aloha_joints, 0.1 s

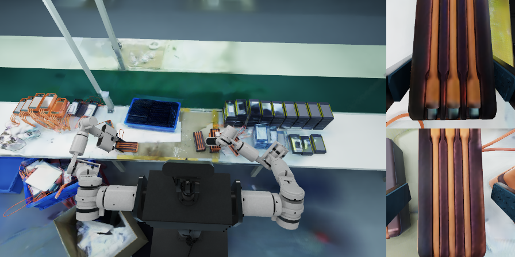R joints -43 83 32 -90 19 91 55, 498 -153 64, 50 3 -86, 5 -100 -1, 94. L joints -117 -57 105 -70 -66 92 88, 442 489 23, -1 -49 -87, -100 1 1, 68. Camera -181 -25 1349, 51 2 -86, 4 -100 0
[-2.043, -0.989, 1.838, -1.219, -1.155, 1.602, 1.535, 0.72, -0.758, 1.441, 0.552, -1.567, 0.331, 1.583, 0.966, 1.00]

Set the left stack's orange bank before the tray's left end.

[-2.049, -0.994, 1.843, -1.200, -1.152, 1.599, 1.545, 0.36, -0.769, 1.442, 0.547, -1.552, 0.322, 1.564, 0.964, 0.93]
